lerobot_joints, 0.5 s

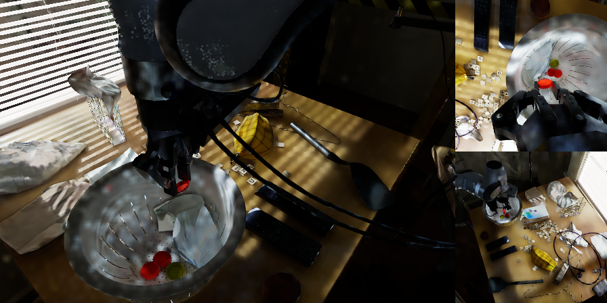R joints 29 29 -16 -100 11 128 22, 640 167 178, -1 2 -100, 24 97 2, 33. Camera 477 476 529, 19 -74 -65, -97 -26 1
{"j1.pos": 28.5, "j2.pos": 29.4, "j3.pos": -16.3, "j4.pos": -99.8, "j5.pos": 10.9, "j6.pos": 128.0, "j7.pos": 22.4, "grip.pos": 38}

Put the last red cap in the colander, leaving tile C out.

{"j1.pos": 35.1, "j2.pos": 33.0, "j3.pos": -17.2, "j4.pos": -106.2, "j5.pos": 6.1, "j6.pos": 146.5, "j7.pos": 29.7, "grip.pos": 0}
